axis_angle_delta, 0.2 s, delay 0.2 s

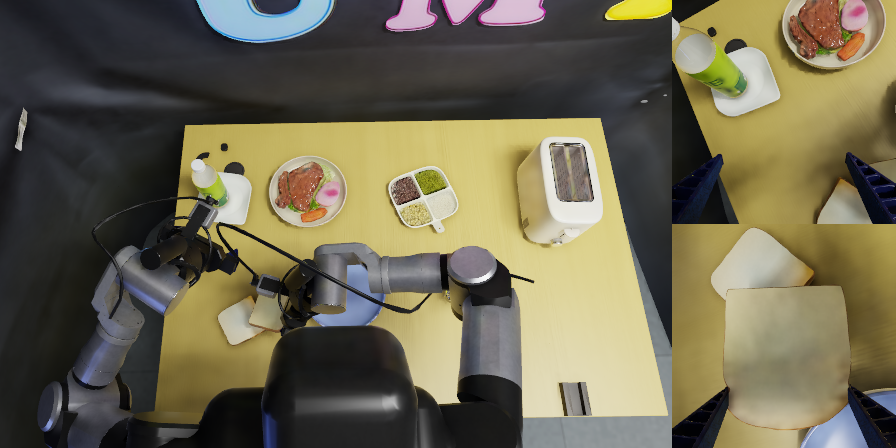R 280 91 78, -3 43 -90, 94 -30 -18, 92. L 417 240 217, 55 -19 -81, -47 -88 -11, 103. Camera 62 -29 1247, 35 0 -94, -3 -100 -1

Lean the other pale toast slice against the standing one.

right position: 1.2 -4.5 2.3; rotation: -0.17 0.56 -0.81 16.9; gripper: 8.2
left position: -1.9 -0.5 -2.2; rotation: 0.46 0.64 -0.62 6.8
